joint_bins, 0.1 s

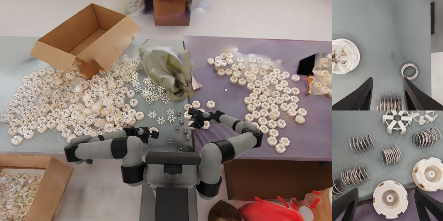R joints -56 51 -80 -84 35 4 -37, 439 -144 69, 11 58 -80, 98 -21 -2, 73. L joints -33 78 -66 -135 -6 32 -42, 293 156 70, 3 -28 -96, -99 9 -6, 39. Camera -188 19 1233, 52 1 -85, 3 -100 0

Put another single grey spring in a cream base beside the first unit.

128 128 128 128 128 130 130 207 116 123 111 130 119 133 125 109
